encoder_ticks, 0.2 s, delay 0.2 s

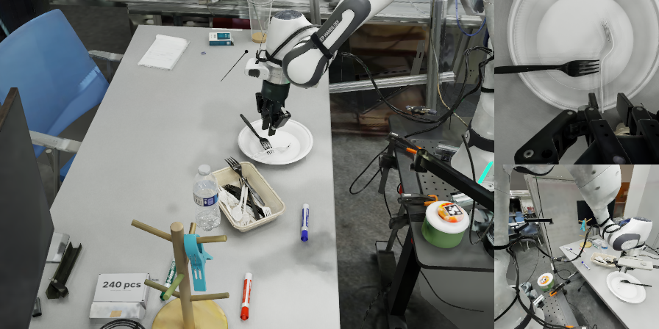R joints -3 24 -6 -124 16 153 -58, 582 -77 104, 10 7 -99, -59 81 0, 30. Camera 579 1131 1071, 4 -74 -68, -100 -6 0
2019,2320,1985,634,2229,3785,1390,30

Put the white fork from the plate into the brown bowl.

2016,2410,2007,668,2250,3842,1383,30
